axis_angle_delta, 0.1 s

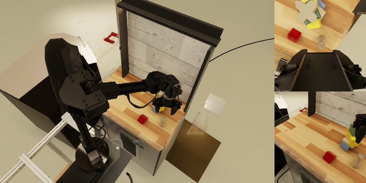R 266 -110 118, -2 0 -100, 43 -90 -1, 43. Camera -64 -225 717, 46 34 -82, 58 -82 -1

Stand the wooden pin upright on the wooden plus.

position: -0.2 -0.2 -1.2; rotation: -0.11 -0.39 0.91 0.6; gripper: 4.3
